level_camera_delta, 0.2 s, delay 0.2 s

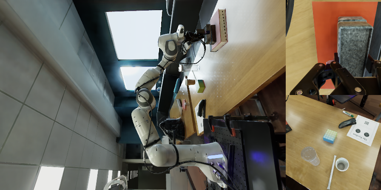R 939 410 -539, -1 99 -13, 100 1 -2, 49. Camera 514, 99 -4 -12, 4 100 0

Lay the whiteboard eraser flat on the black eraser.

R502503494498500499459
